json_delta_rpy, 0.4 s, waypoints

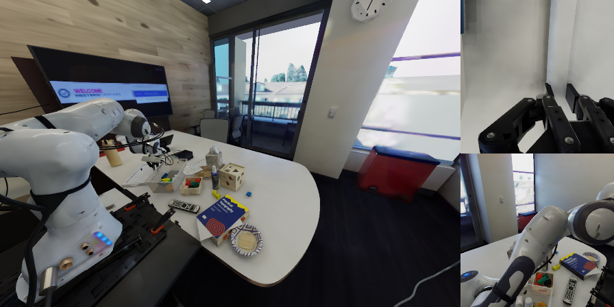R 506 534 24, -8 18 -98, -59 79 19, 24. Camera -1 -538 660, 78 45 -44, 50 -87 -1

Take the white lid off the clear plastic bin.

{"arm": {"position": {"x": 3.4, "y": 14.9, "z": -4.4}, "rotation": {"roll": 0.5, "pitch": -0.6, "yaw": -1.0}, "grip": 0.00}}
